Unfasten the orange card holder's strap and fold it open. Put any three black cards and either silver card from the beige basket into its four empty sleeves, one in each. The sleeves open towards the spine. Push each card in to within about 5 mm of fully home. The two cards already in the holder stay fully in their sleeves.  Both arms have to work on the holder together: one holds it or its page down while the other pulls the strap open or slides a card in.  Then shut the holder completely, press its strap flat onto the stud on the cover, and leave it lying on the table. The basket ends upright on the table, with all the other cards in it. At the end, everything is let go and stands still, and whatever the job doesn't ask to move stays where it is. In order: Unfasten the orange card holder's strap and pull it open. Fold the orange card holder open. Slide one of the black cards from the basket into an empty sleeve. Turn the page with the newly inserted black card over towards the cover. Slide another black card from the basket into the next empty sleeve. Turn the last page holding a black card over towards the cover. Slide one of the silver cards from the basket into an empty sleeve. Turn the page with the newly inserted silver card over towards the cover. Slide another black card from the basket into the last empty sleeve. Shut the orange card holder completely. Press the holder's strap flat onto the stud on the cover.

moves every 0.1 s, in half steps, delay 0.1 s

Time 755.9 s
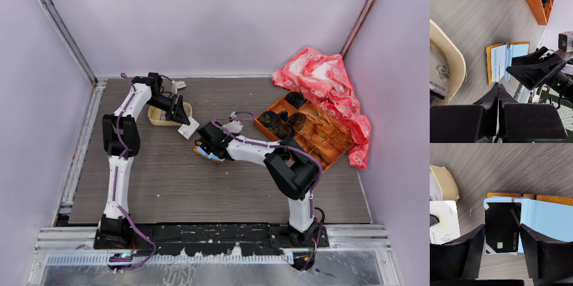C561 R490732379496571570573550454057 L470722395586550490546416473001

R496498500
R496496500
R497496499
hold
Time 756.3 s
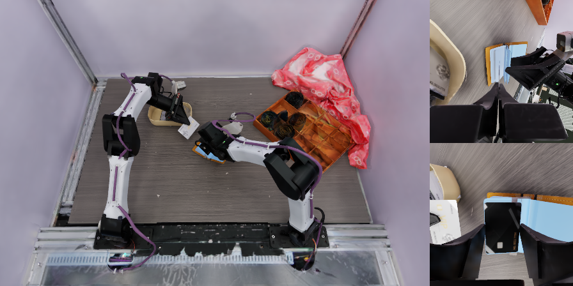C561 R489732380494570571573552455057 L470722395586550490546416473000

hold
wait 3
L508504497505500508500
L516508495511500517500
L520514490516498525500
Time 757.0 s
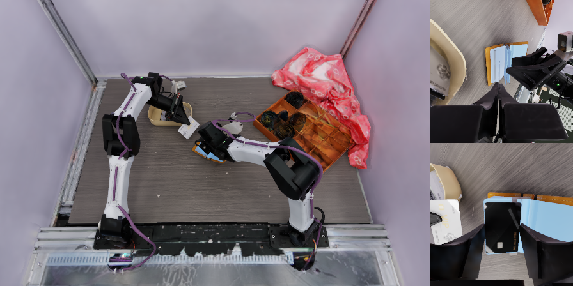C561 R489732380494570571573552455057 L470723395585552491548417473000

L526516485519500529500
L530518488519500526500
L523522495519500521500
L515530497514498517500
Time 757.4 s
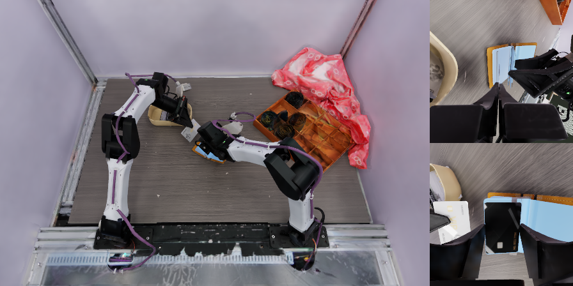C561 R489732380494570571573552455057 L474724392578562495557425466001

L506526501508498512500
L506522501505498508500
L506518498503500505500
L510522493
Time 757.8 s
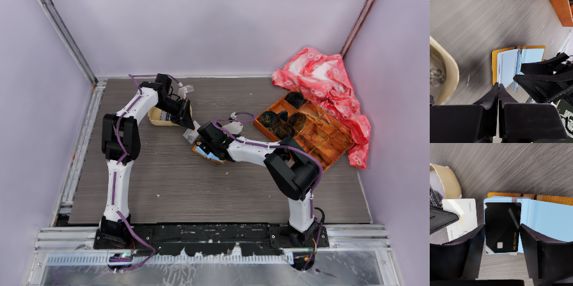C561 R489732380494570571573552455057 L474727393576565498561429464001

L510520489
L510518489
L508514490
L506508494
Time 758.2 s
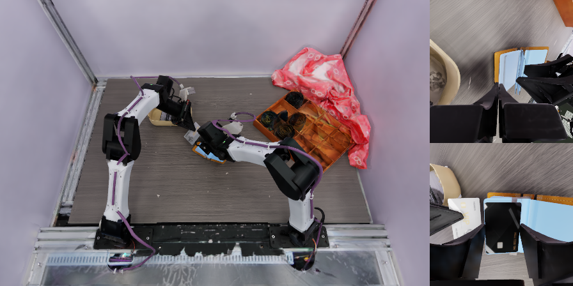C561 R489732379494571571573551455057 L475729392575566497561429464001

L506506494
L505506492
L505506492
L505504492
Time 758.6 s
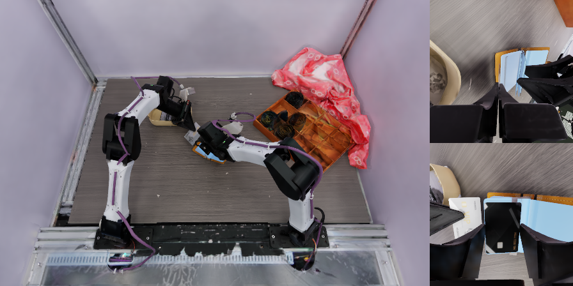C561 R489732379494571571573551455057 L475730392575566497561429464001

L502498496
L502496499
L498496501
hold
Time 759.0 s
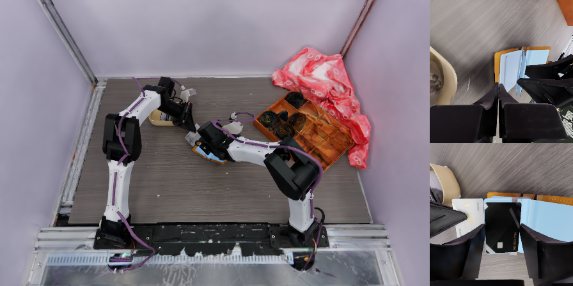C561 R489732379494571571573551455057 L476730392575566497561430464001

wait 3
L503506498
L507508496
L510508493
L513506494
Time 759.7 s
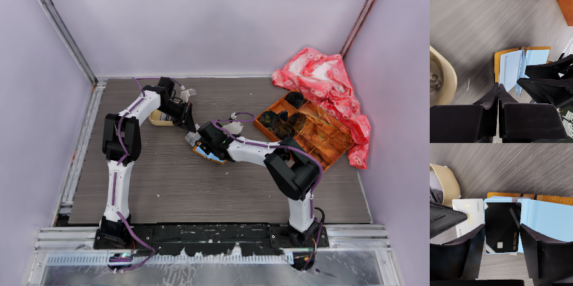C561 R489732379494571571573551455057 L476731391575567497561430464000

L514500496
L514496496
L509494499
L507494500
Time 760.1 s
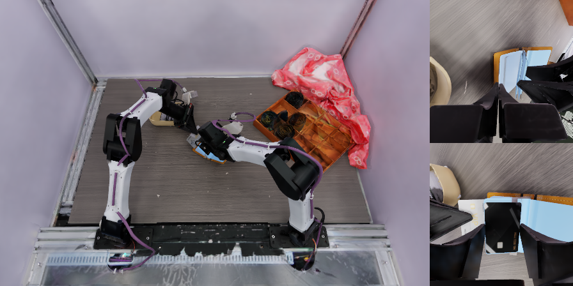C561 R489732379494571571573551455057 L477732390574567497561430464001

L504494502
L504496502
L503496501
L503496501
L503496501
L503496501
L503496501
hold
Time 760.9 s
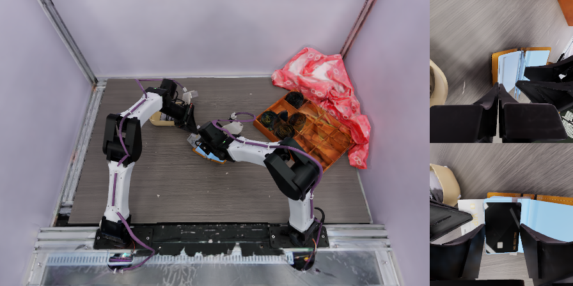C561 R489732379494571571573551455057 L478731390575567497561430464001

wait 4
L504500500
L506500498
L508500495
L512500492
